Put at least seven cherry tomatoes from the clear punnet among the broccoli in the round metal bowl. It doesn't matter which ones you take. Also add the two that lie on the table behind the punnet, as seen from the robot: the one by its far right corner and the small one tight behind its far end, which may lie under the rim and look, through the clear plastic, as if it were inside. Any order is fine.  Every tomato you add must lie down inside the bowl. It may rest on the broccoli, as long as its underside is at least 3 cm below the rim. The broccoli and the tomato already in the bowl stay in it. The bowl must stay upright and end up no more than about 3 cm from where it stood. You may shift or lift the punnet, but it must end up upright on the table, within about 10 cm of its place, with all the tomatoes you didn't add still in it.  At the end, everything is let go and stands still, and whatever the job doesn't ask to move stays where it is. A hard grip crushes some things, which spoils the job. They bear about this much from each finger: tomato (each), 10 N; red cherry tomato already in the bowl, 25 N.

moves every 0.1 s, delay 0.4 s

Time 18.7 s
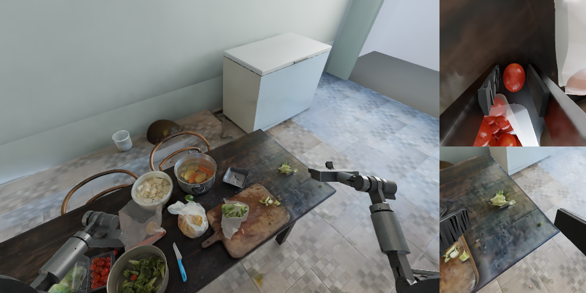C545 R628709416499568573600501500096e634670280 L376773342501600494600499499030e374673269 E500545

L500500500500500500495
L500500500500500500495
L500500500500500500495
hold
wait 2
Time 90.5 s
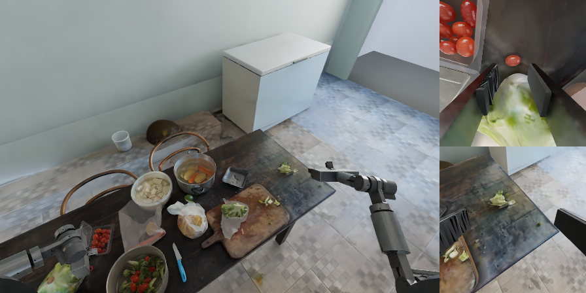C545 R628709416499568573600501500096e634670280 L354763323485599494546502411032e326656264 E500545

L499510499
L500507500
L500504500
hold
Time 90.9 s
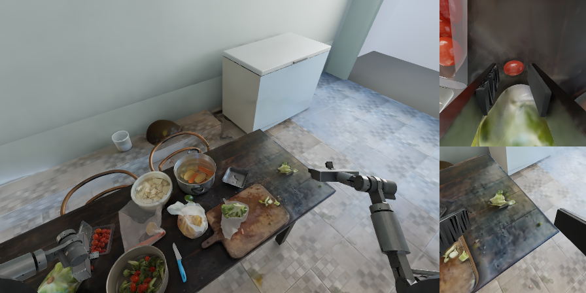C545 R628709416499568573600501500096e634670280 L353771322486599494546501411032e328657265 E500545

hold
hold
hold
L500500500500501500495
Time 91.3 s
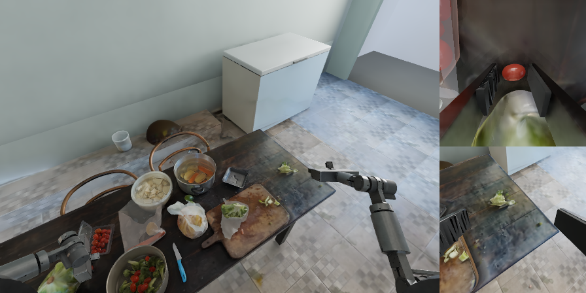C545 R628709416499568573600501500096e634670280 L353773322486599494546501411032e329658265 E500545

L500500500500500500495
L500500500500500500495
L500500500500500500495
L500500500500500500495
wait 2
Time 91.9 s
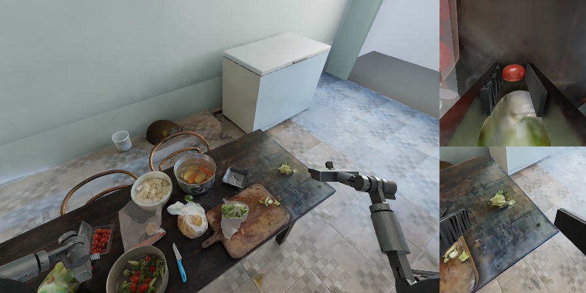C545 R628709416499568573600501500096e634670280 L353773322486599494545501411025e329658265 E500545

hold
hold
L501496500
L501492501
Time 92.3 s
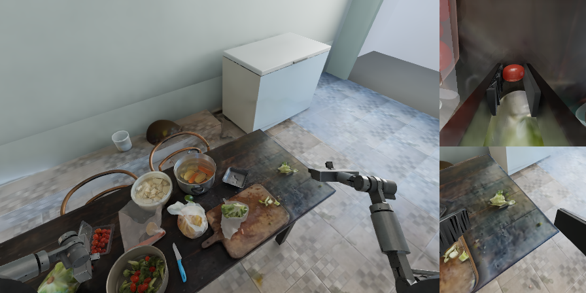C545 R628709416499568573600501500096e634670280 L353773322486599494545501411021e328658265 E500545

L502483501
L505475501
L511468500500497499500
L516461499501494499500
L515464499501495499500
L514470499501496499500
